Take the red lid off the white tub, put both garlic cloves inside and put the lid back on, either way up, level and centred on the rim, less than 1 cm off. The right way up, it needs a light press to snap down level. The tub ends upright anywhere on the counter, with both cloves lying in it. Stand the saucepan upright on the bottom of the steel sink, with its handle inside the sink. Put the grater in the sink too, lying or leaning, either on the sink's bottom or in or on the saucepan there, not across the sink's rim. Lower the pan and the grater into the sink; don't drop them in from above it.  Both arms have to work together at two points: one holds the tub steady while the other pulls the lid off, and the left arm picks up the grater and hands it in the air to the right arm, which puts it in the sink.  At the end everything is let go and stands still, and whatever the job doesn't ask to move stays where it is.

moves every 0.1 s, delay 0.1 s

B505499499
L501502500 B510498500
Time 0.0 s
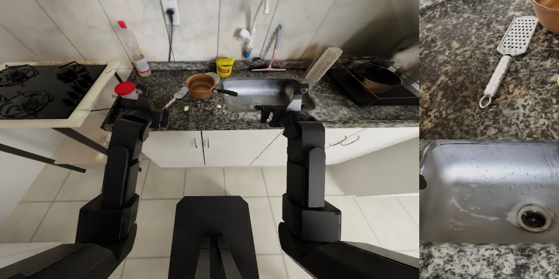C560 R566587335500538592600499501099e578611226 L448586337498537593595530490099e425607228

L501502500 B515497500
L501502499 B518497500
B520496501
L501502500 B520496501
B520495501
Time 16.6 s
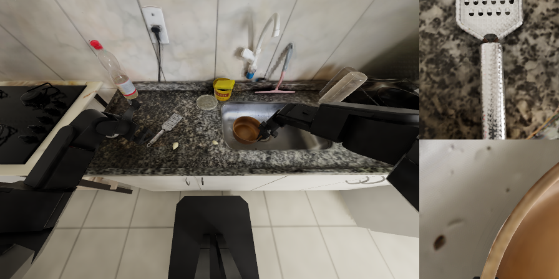C560 R570650333457587476432486572005e604553293 L431608324527587542584500446099e387578232

R497510491
R497510491
R497510491
R497510491
R496507493
R498504497
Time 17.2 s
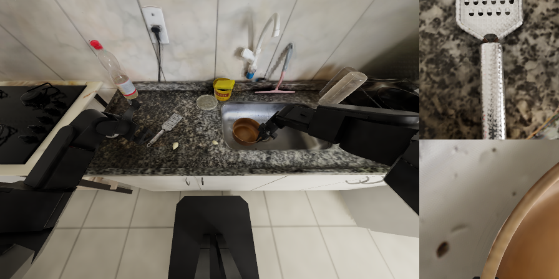C560 R569652332457587475432487572005e603554293 L431608324527587542584500446099e387578232

R499503497
R500503497
R500503497
R500503497500499499527 L501506501501499500488
R500503497499499499527 L502512502501499500488
R499502496499500500521 L503523501499499500473
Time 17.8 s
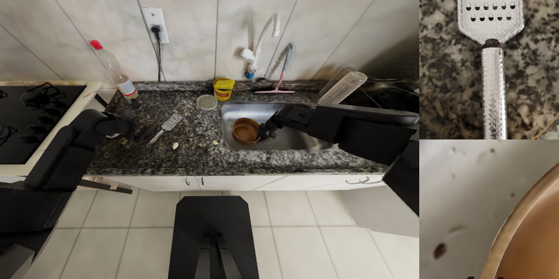C560 R569652332457587475431487571020e603555294 L431608325527586544584501446090e388578232

L505532501498498500480
R503492502 L506535499497497499469
R505485503 L507534498497498499480
R507473506 L504530499498499500491e507507500
R512464509 L504528499
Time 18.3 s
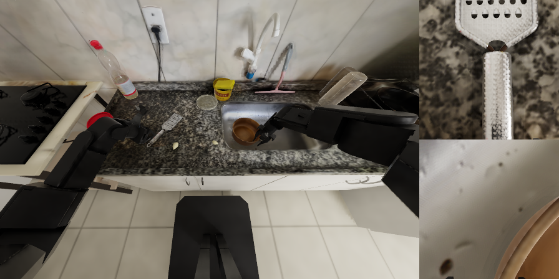C560 R568652330458587472430489571031e604554293 L432619327525585545586502448043e391582233

R512452513 L502524499
R509447511 L503521499
R505439508 L503517499
R504432508 L503514498
R503432507503499502500 L502512498
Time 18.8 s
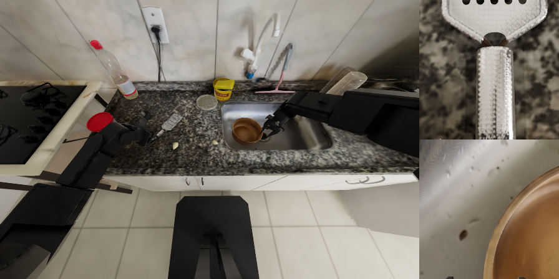C560 R573631332459587472431491572031e613542292 L433627328525586545586502448044e392583233

R502437507503499502500 L503511498
R501454505 L502511498
R501468504 L502511498
R502483502 L502509498
R503489502 L502507497
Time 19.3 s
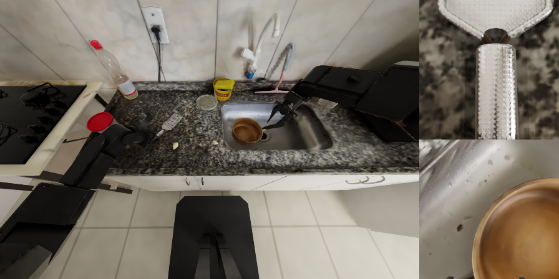C560 R572611333459587473430489570031e618530290 L433629328525586545586502449044e393584233

R504491503 L503506497
R504491503 L503505498
R504491503 L503505498
R504491503 L503505498
R503494502 L502504499
R501497501 L500503498
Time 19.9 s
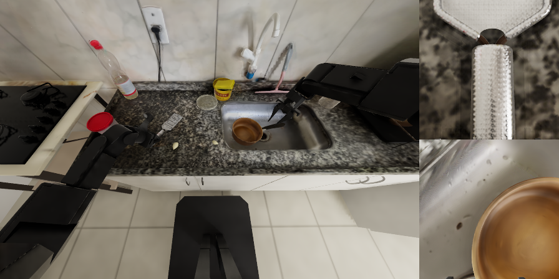C560 R573609334458587474430488571031e619529289 L433630328525586544586501449044e393584233

R500498500 L500502499
R500498501
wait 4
L500501499499499500460
L500501499499499500460
L499501500500499500470
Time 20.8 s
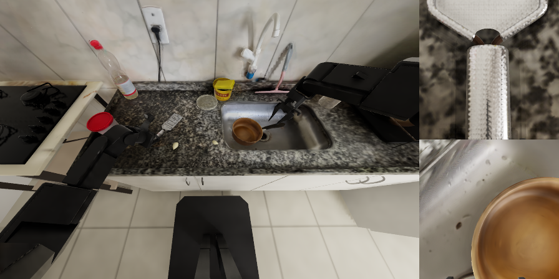C560 R573609334458587474430488571031e619528289 L434630328526586544586501448025e394585234

L498500499500500500480
L498500499500500500480
L497500498499499500480
R498499497499504501500 L497494498
R494499494498507502500 L498486499
R487500486497515506514 L505477499500503500490
R480503475494522509514 L511468501502506500490
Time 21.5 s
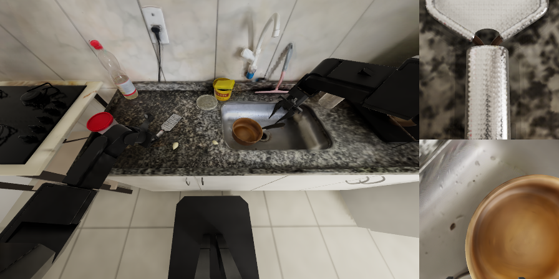C560 R572606334453586478438486578034e621530286 L434630327525587542586500449020e394585234

R477504468492526511521 L524465503504514499490
R473500469492530513514 L535465506504520499490
R472499470493532514521e523529450 L548472505503525500490
R479503469493533511514e525506453 L556477504503528499490
R486507461491525506518 L561480503503530498490
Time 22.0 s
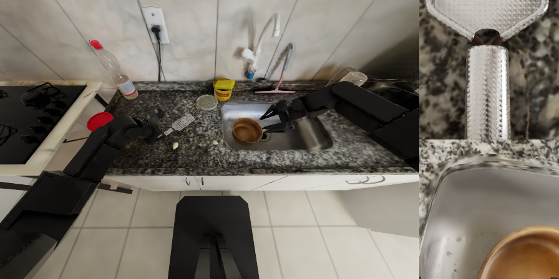C560 R558603325428570505495488599067e631548267 L449621326536588532566500425020e394583243

R477508457491520508511 L562483503502530498490
R476503468494513507510 L559486503501529499490
R483501473496506504505 L558487504501528499490
R492500488498503502500 L558487504500528499490e526484556
R496503490 L558487503500529499490e529479559
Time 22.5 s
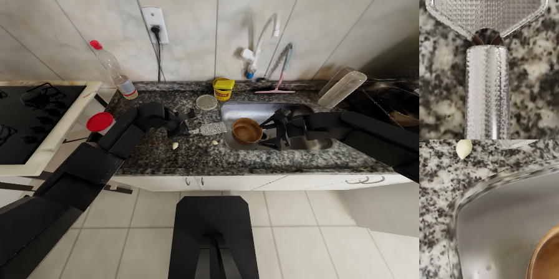C560 R552603314426564522527498596084e638548253 L480615324549587509517501402020e405581265

R498504493 L551487505501527500490
R498505494 L549489504500523499490
R498505493 L534493503499516500490
R498505494 L521493503499510500490e516482525
R498503495 L506495504500504500490e503486513
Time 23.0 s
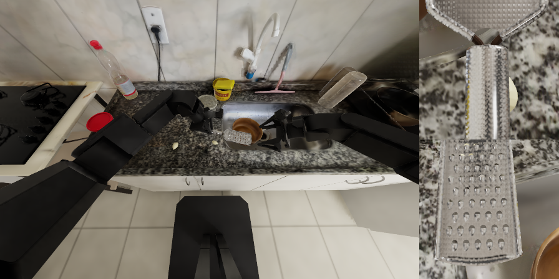C560 R552604313426564521527499596084e638548253 L504612324549587489476501403020e420575286

R498501497 L499495504
R498501498 L497495503
L497496503
L497496503
L497495502
L499495502
L499495502
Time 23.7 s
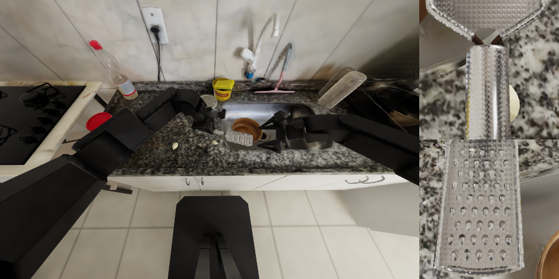C560 R551604313426564521526499596084e638548252 L505612324547587487473501404020e421572289

L498496502
L498497502
hold
hold
hold
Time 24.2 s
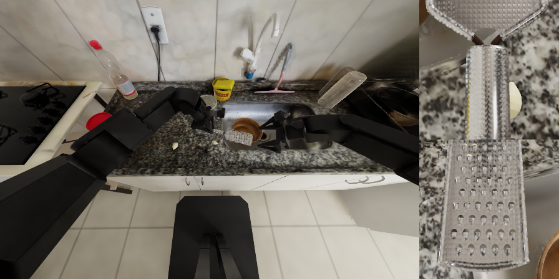C560 R551604312426564521526499596084e638549253 L505611325548587488474501404020e421572289

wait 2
R495505501
R490510501
R481515502
R478519504
R479520503500500501500
R482519503
R487516503
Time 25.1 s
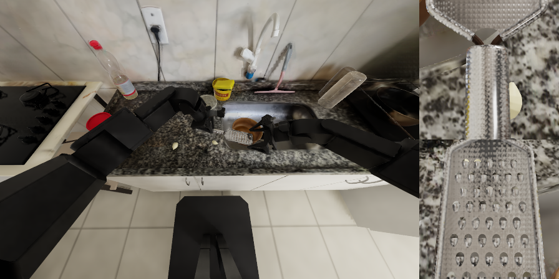C560 R542610314425563521526499596084e633556256 L505611325548587488474501404020e421571290

R489513504
R494509503
R498506501
R501504501
R501503501
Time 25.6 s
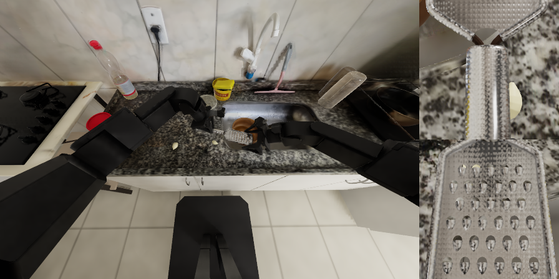C560 R539614315425562521527500596084e631560258 L505611325548587488474501404020e421571290

R501503501
R500503500
R500502500500499499460
R499501500500499500460
R499500502500500500460
R499499501500500500460
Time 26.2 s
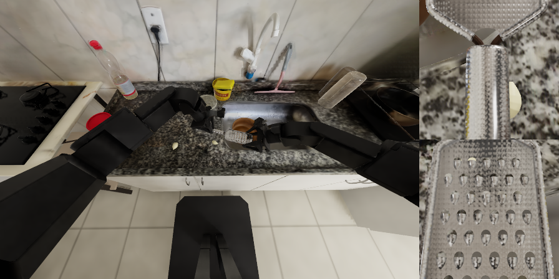C560 R539615315425563521527500596061e630560258 L504611325547587488473501404020e421571290

R499498501500500500460
R499498500500500500460
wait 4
L501500500500499500525
L501500500500500500525
L500500498500501500522
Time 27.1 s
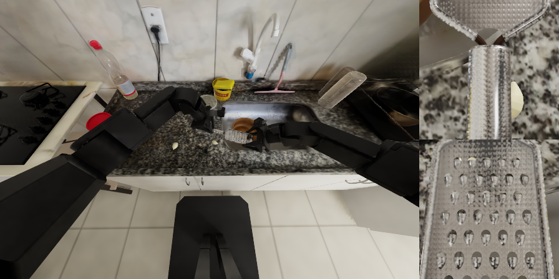C560 R539615315426564521527500596061e630560258 L505611325548587488475501403032e421571289

R500498501
R500498501
R500498501
hold
L498496500
L495491501
L489483504
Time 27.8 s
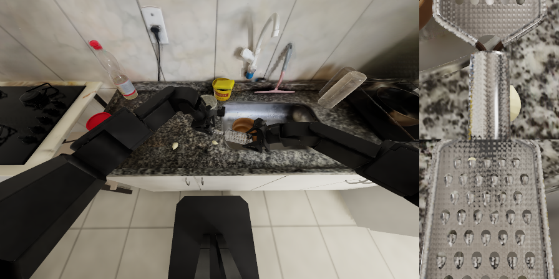C560 R539616315426564521527500596061e630560258 L505610325549586487474500403044e420571290

L484476505
R507499500 L486480505e483474508
R513499500 L490486504e486476507
R532502505498501496490 L493495501
R551504512497503492490 L498499500
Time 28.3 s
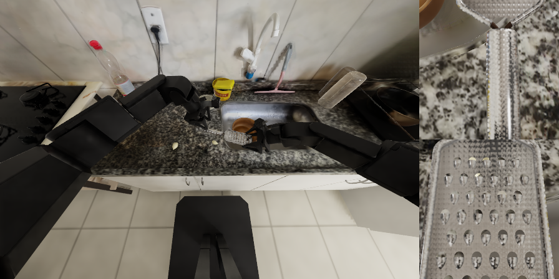C560 R539615313424562518524501597061e631559258 L500601326548587488474501403044e414562292

R564503527497506488490 L499502499
R565501533497506487490 L499502499
R563500537497506486490 L499502499e497493502
R564501537496507485490 Le497492503
R563502537495507486490 L496500502
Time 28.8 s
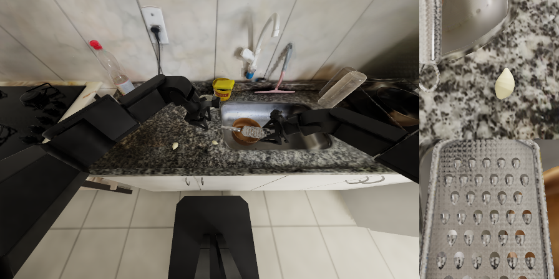C560 R563615323437576516527502596060e634550260 L500601326549586487474500404044e414561293

R562502537495507486490 L499499502
R552507533497507488490e494497514
R538512527497506492490e491503515
R523521518498504496490
R518527513499503496490
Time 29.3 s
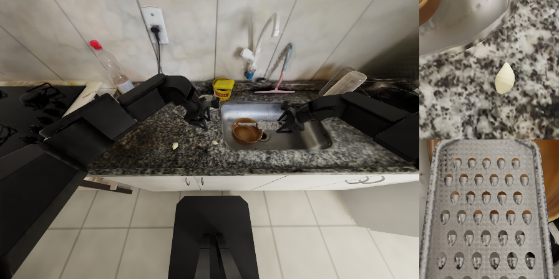C560 R585620336453587513533504594060e632547267 L499601326548587488474501404044e414560293

R511530507499503498490
R505534504
R504534500
R505536495497502499490
R507531495498501499490
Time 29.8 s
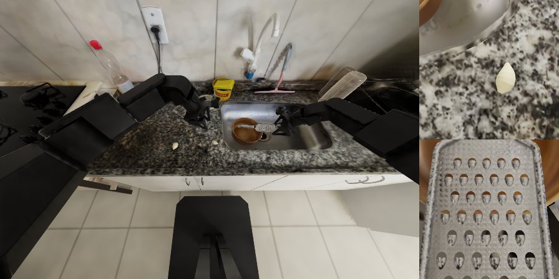C560 R587633340454587515534502594060e626553272 L499601326548587488474501403044e413560293

R507526496
R506521496498502498490
R505518496498502498490
R504513496
R505509496
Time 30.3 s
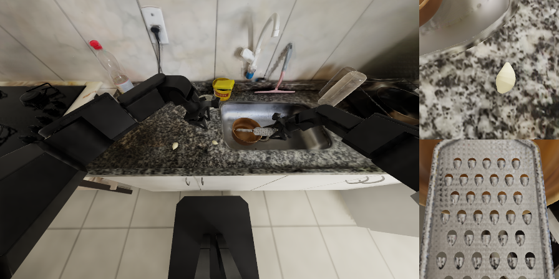C560 R587641340454588515535502594060e623556274 L499601326548587488474501403044e413560293

R505506496
R505506496
R505505496
R505505496
R504505496
R503503498
R502501499
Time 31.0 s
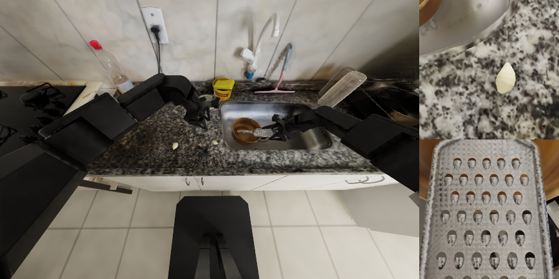C560 R588643339455588514536503593060e623557274 L499601326548587488474501403044e413560293

hold
hold
hold
R500499500500500500516 L494501500501497499500
R500499500500500500516 L489501500503493498500
R500499500500500500515 L475503497506485495506
